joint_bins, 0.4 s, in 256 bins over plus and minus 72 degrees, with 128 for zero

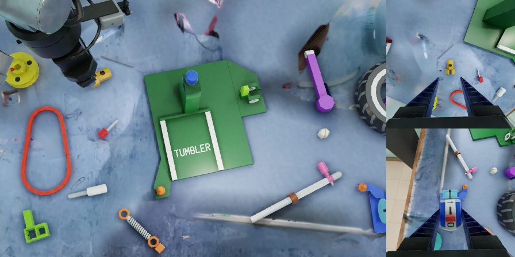R joints 70 -115 -31 -93 26 -54 -37, 227 -410 51, -1 54 -84, 100 2 -1, 50. L joints -65 34 -26 -64 56 99 121, 490 174 65, 6 -16 -99, -86 -51 3, 56. Camera 155 -2 858, 27 -3 -96, -1 -100 3

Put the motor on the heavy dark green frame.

110 147 112 104 163 114 170 20 128 128 128 128 128 128 128 135
